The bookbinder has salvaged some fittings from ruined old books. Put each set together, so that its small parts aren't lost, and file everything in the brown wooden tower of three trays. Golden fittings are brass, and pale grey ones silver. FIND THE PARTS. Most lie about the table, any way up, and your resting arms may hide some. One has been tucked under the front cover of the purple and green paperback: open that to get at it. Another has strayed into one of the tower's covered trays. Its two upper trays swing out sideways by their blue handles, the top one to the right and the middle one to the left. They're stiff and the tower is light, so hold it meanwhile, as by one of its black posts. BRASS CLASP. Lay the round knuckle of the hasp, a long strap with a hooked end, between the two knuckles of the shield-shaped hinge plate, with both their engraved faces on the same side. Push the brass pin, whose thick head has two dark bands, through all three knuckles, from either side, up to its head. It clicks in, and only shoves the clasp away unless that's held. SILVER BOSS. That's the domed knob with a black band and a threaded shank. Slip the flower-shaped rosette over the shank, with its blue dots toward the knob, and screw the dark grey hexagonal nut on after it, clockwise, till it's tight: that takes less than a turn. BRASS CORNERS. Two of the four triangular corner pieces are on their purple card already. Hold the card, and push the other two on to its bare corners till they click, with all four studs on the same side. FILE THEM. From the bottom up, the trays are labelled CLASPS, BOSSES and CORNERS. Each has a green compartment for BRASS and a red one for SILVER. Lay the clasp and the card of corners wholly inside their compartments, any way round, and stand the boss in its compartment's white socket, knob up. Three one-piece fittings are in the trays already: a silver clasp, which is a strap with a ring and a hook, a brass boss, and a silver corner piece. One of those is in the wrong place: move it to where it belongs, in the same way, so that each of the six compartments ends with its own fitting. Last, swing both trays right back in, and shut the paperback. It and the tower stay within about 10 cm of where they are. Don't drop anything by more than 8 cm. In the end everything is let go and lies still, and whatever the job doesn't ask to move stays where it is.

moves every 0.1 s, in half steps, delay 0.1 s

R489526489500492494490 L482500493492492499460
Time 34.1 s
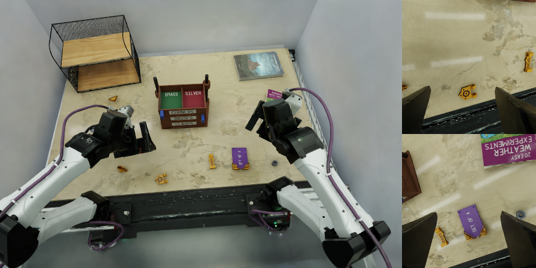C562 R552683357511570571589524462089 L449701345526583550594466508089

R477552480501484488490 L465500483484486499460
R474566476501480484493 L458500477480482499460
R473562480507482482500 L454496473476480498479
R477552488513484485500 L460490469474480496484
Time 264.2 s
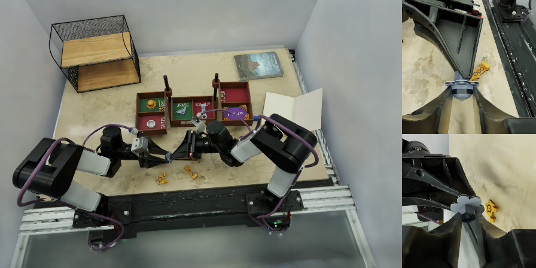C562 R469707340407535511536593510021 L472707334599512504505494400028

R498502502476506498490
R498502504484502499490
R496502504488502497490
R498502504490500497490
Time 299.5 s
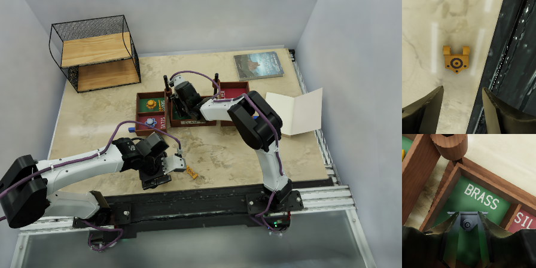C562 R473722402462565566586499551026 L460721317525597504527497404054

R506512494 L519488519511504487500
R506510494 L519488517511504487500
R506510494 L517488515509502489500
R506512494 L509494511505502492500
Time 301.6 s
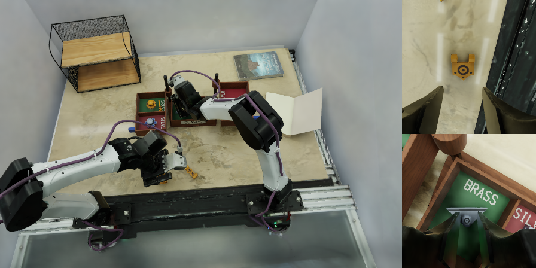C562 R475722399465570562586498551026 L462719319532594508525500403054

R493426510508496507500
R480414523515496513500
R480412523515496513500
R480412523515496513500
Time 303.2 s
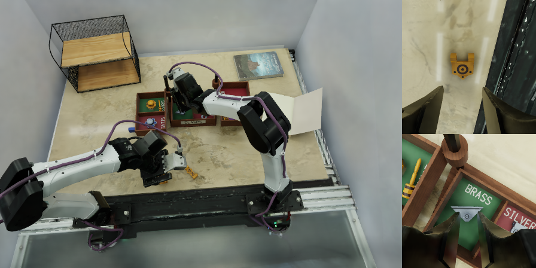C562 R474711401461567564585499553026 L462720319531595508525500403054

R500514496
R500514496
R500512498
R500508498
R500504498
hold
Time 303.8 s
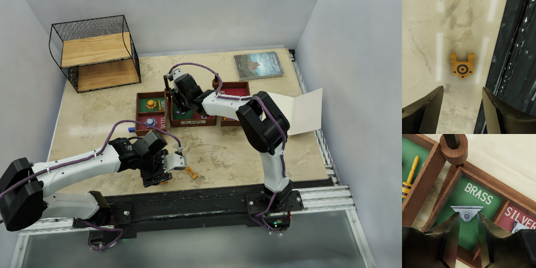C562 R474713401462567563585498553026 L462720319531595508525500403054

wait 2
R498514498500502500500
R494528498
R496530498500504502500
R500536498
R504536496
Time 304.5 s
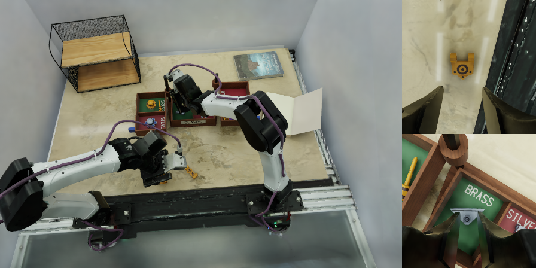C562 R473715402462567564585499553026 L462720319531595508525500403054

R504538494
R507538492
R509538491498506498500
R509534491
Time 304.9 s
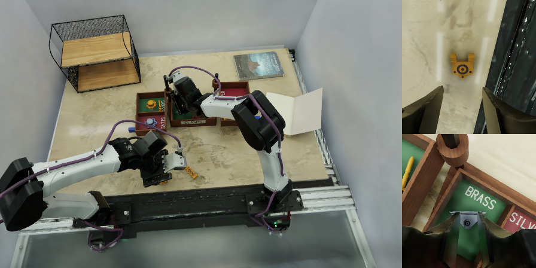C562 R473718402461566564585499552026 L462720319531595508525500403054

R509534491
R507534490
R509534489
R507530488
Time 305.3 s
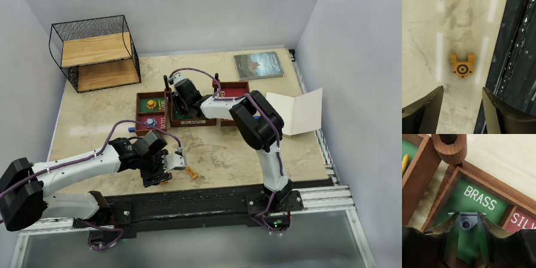C562 R473720402462566565586499552026 L462720319531595508525500403054

R509524487
R507520488
R507520486
R509520487
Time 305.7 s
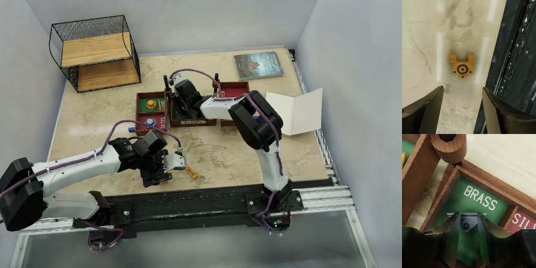C562 R473720402462566565586499552026 L462720319531595508525500403054

R509520487
R507518488
R503510492
R503510492
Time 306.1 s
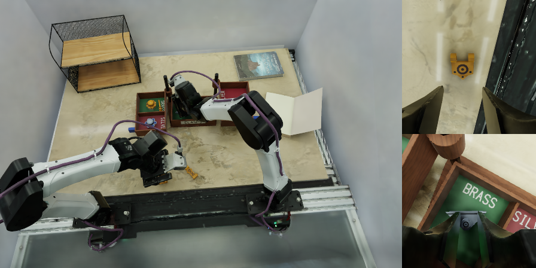C562 R473722402463565566586499550026 L462720319531595508525500403054

R505510492
R505510492
R505510492
R505510492
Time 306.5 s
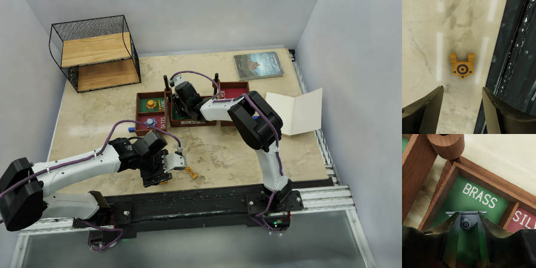C562 R473722402463565566587499550026 L462720319531595508525500403054

R505510492
R503510492
R503508492
R505508492
R504490494
R506470494
R508450495496496498500
R511430493496494496500
R506430500
R499428512
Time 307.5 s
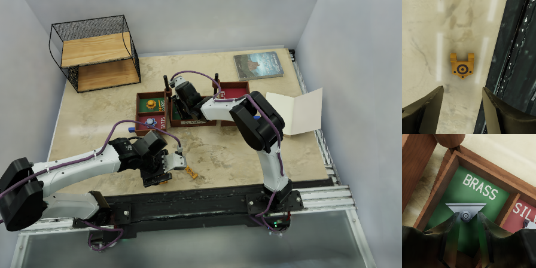C562 R476723397466572560586498551026 L462720319531595508525500403054

R488422527511498509500
R486420531515498511500
R484420531515498511500
R484420533517498513500
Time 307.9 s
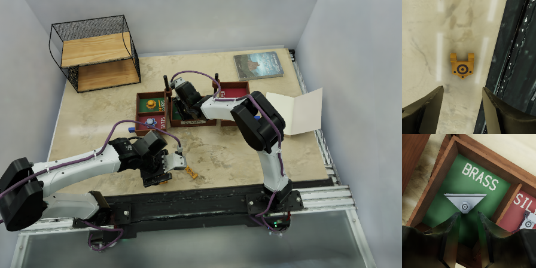C562 R477723396467574558586498552026 L462720319531595508525500403054

R482422533517498513500
R484436527515500511500
R490462521512500507500
R497490512506502502500
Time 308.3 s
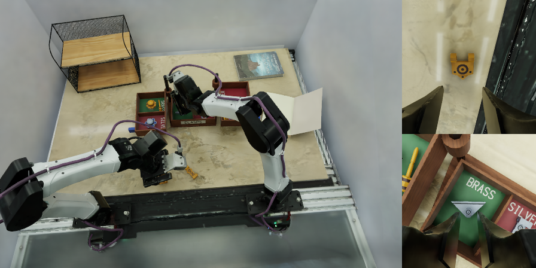C562 R474712399462568563585499553026 L462720319531595508525500403054

R501508508
R504510506
R504512504
R504512504
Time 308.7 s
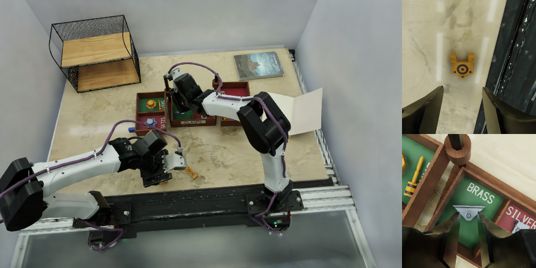C562 R473711400461567563585499553026 L462720319531595508525500403054

R504514500
R504516498
R504516498
R504516496
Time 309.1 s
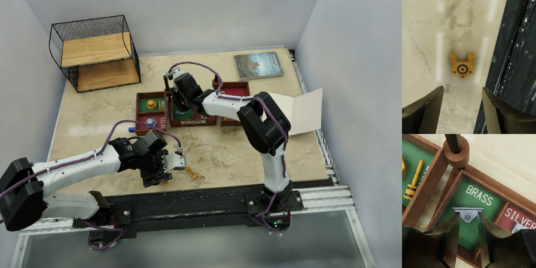C562 R473711401461566564585499552026 L462720319531595508525500403054

R504516496
R502516496
R502514496
R502510496
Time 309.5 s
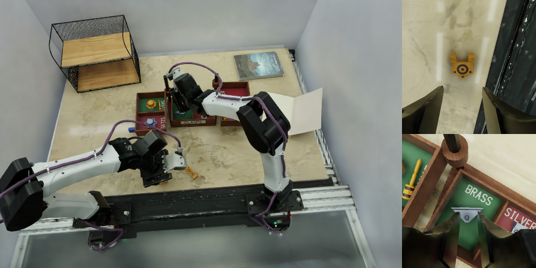C562 R474712401462567564585498552026 L462720319531595508525500403054

R498518494498502500500
R494526494500506500500
R494526494
R495530492
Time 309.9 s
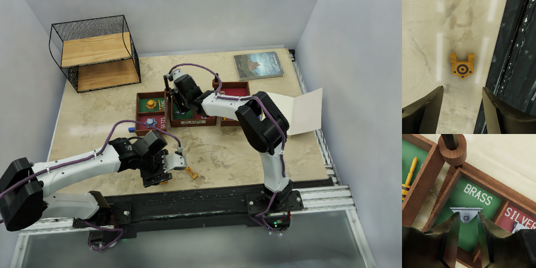C562 R474715401464567565586497551026 L462720319531595508525500403054

R494524494
R490520493
R488514493
R488516493
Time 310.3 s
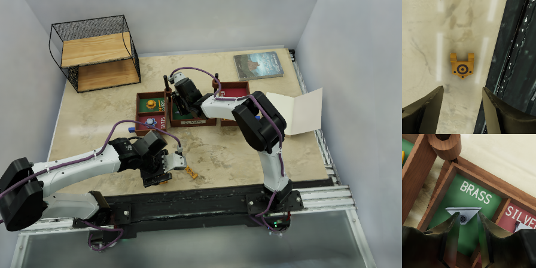C562 R475718401465567565587497550026 L462720319531595508525500403054

R489514491
R491516491
R491518489
R491516489
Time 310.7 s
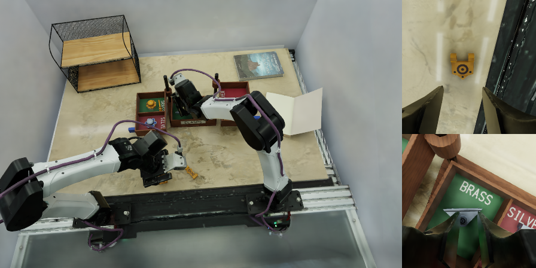C562 R475720402465567566587497549026 L462720319531595508525500403054

R491514489
R491508491
R491502491
R491502491
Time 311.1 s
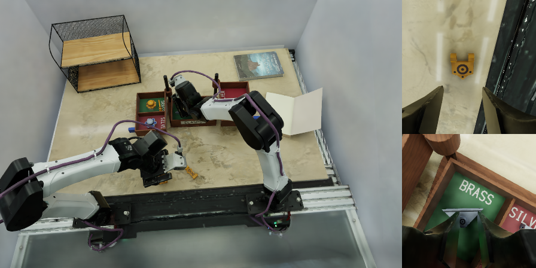C562 R475722402465567566587497549026 L462720319531595508525500403054

R491502491
R491502489
R491502489
R493502491
R496502494
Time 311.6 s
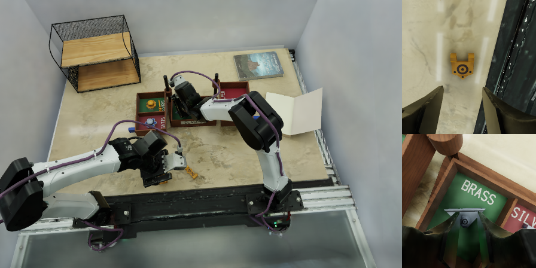C562 R474722401464567565587498550026 L462720319531595508525500403054

R500502498
hold
hold
R502502500498500500474 L508518501
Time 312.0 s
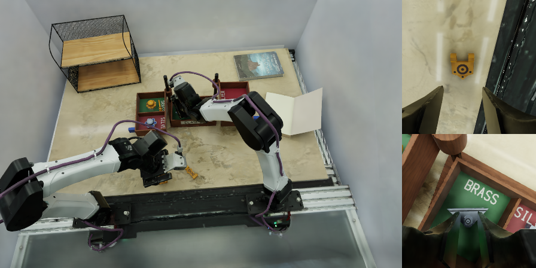C562 R474722400464567566587498550026 L462720319531595508525500403054

R502500500498500500474 L516536501
R502500500498500500484 L516550503
R502502498498500500490 L518550503
R502502498498500500490 L518538507
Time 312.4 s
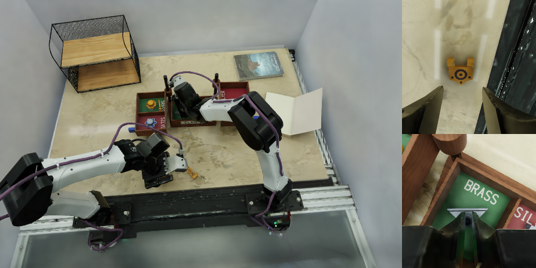C562 R474722401464566566587498549011 L462726318529596505525498403054

R502502500498500500490 L519528509506500494500
R502502498 L515518509506500494500
L514514507506500496500
R500476498 L512508507
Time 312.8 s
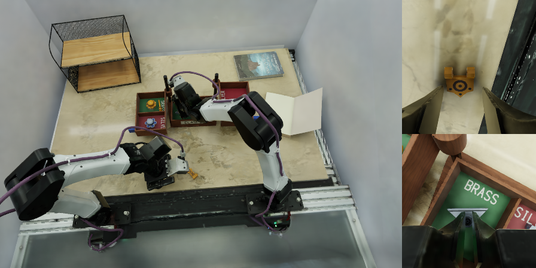C562 R473722401464566566587498549011 L463730319530595506525499403054

R500450498 L510504505
R508422499496500502490 L508502505
R516394501494500504490 L506502504
R512396505498500506490 L504502504
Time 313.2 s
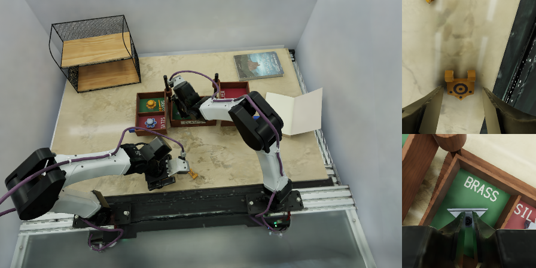C562 R475721398466571562587498550011 L463730319531595507525499403054

R519378517499502512490 L504502504
R531374520497504516490 L504502504
R537380519493504516490
R547376517495504516490
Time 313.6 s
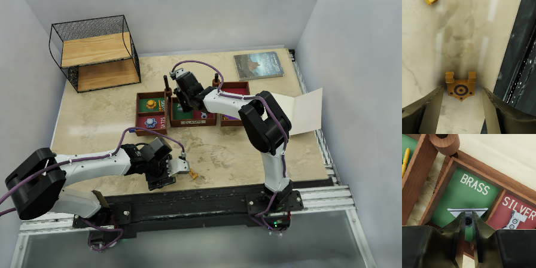C562 R479711400466573559588503548011 L464731319531595508525500403054

R551376514497502516490
R554382508499500514490
R562386508505500510490
R567390511512498507490
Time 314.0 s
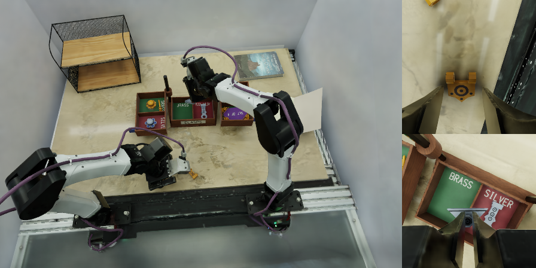C562 R488700402465575556589509544011 L464731319531595508525500403054

R570394509518498503490
R574396509522496500490
R578402508524496498490
R580414506522494496490
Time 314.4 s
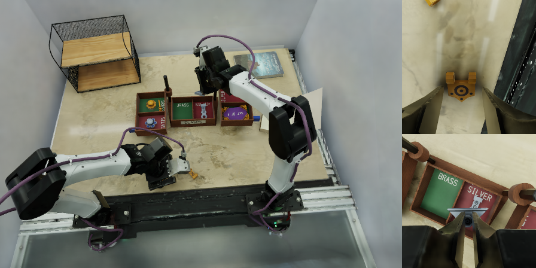C562 R499688404465571561590507542011 L464731319531595508525500403054

R588438496525494494490
R591458491527492494490
R583470486529490494490
R552462500528490498490
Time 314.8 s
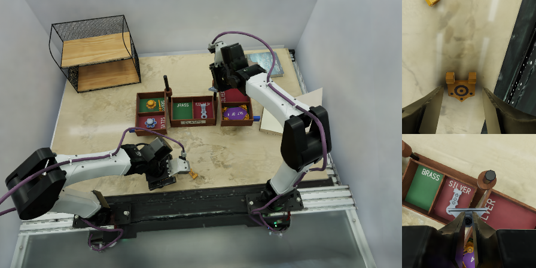C562 R514686402469570564591502542011 L464731319531595508525500403054

R531462512524488502490
R519470517518488501490
R523484514512488501490
R523488510510490501490
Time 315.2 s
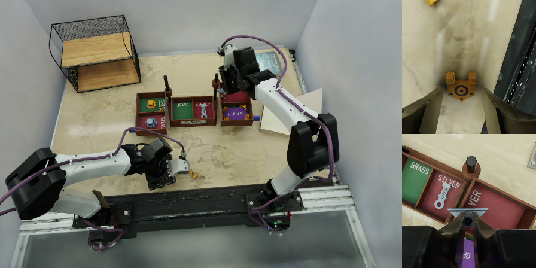C562 R519686402467568566590500544011 L464731319531595508525500403054

R519488509508490501490
R514488507508490501490
R511488509508492501490
R512492507508492499490
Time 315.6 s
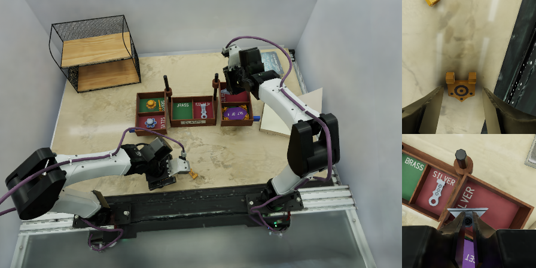C562 R522687402466568565589501546011 L464731319531595508525500403054

R514496505506492498490
R512496505506492498490
R510492507506494498490
R504490506506494498490
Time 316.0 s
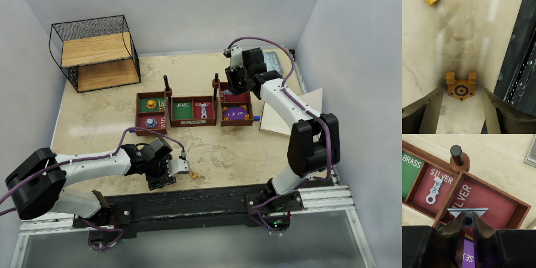C562 R524688403466569564589501547011 L464731319531595508525500403054

R502490504506494500490
R502490504506494500490
R502490504506494500490
R502490504506496500490
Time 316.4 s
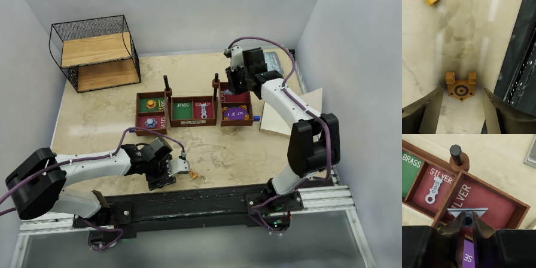C562 R524688403465568564588501548011 L464731319531595508525500403054

R500490504506498500490
R500492504
R500490504
R500488504
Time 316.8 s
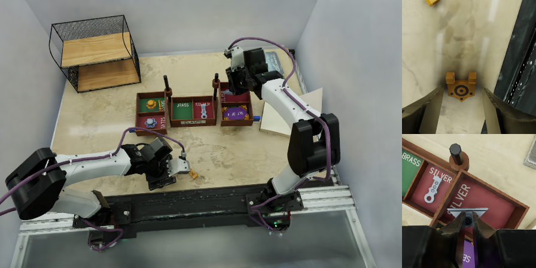C562 R524689403464568564587500549011 L464731319531595508525500403054

R500488504
R500490502
R500492500
R500492500
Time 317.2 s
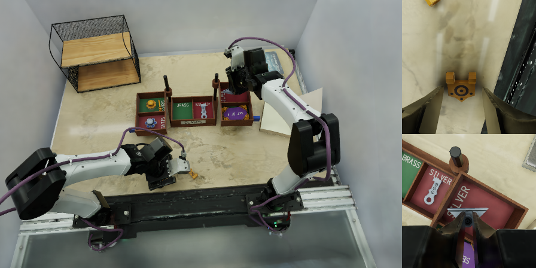C562 R524688403464567565587500549011 L464731319531595508525500403054

R500496500
hold
hold
hold
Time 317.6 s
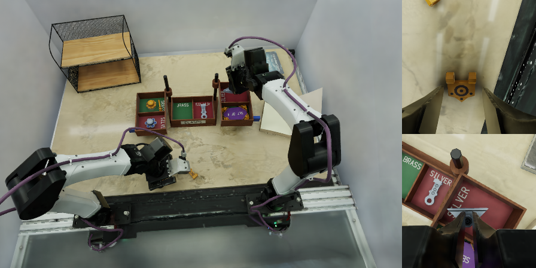C562 R524687403464567565587500549011 L464731319531595508525500403054

R500508500 L500502500500500500460
R500516500 L500502500500500500460
R502526502 L498502498498500500460
R502534502 L496502498498500500466
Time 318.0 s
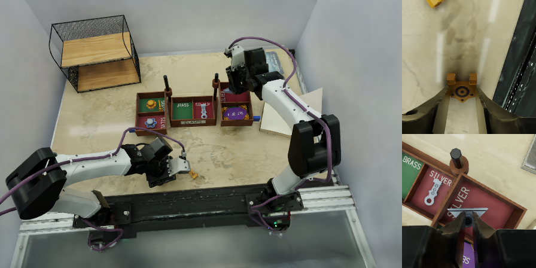C562 R524688403464567565587500549011 L464731320531595509525501403035

R502540504 L498502498498500500466
R502548504 L498502498498500500466
R500546506 L498502498
R500542506
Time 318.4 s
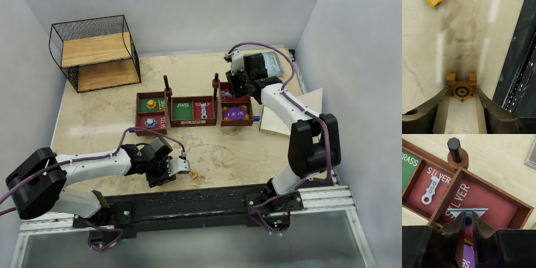C562 R524693402464567565587499549011 L464731320531595509525501403035

R497534510 L502478502498502500490
R497534508 L508456507498504500490
R500532506 L526450528498512502490
R500528504494502498490 L549444550500520500490
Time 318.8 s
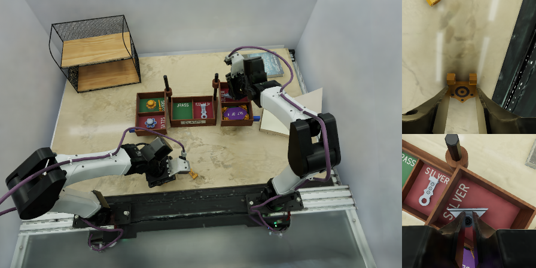C562 R524695403464565567587499549011 L464729320530595508524500403035

R500526504494502498490 L560450562500524498490
R500524504494502498490 L557464564498528498490
R500524504494502498490 L554468562498530498490
R500524504494502498490 L555470564498530498490
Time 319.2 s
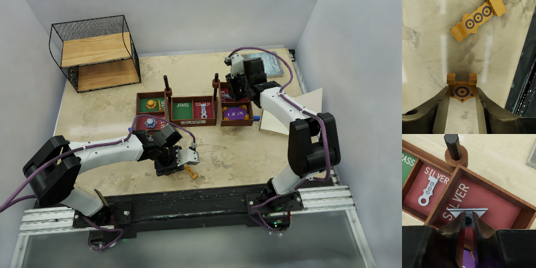C562 R524696403464565567587499549011 L473726330530595505514501401035

R500520502494502498490 L554474562498530496490
R500510502 L548478556498528496490
L541480547498524496490
R498496500 L533480539498522496490
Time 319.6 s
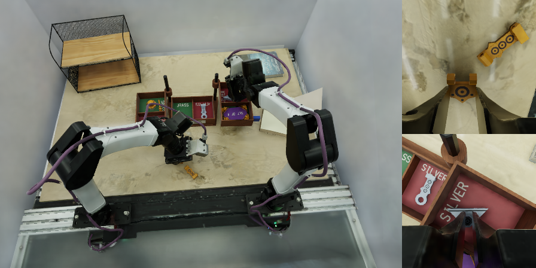C562 R524699403465567565588499548011 L480727340530595501503500400035

R498496500 L526478526498516496490
R498496500 L519484517498512496490
R500496502 L513488509496508496490
R500496502 L510492507496506496490
